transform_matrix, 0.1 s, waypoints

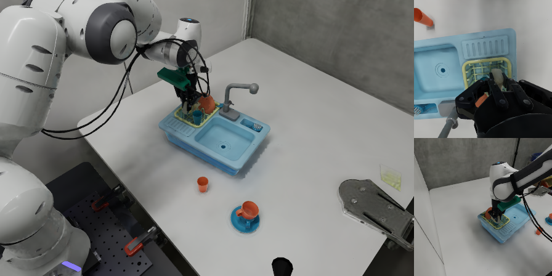R 623 226 143, -13 -4 -99, -9 100 -2, 25. Camera 98 -436 878, 47 48 -74, 72 -69 1
matrix: -0.987 -0.086 -0.132 0.623 -0.082 0.996 -0.036 0.226 0.135 -0.024 -0.991 0.143; gripper: 0.025

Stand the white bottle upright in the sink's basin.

matrix: -0.971 0.209 -0.117 0.597 0.212 0.977 -0.015 0.225 0.111 -0.040 -0.993 0.181; gripper: 0.000
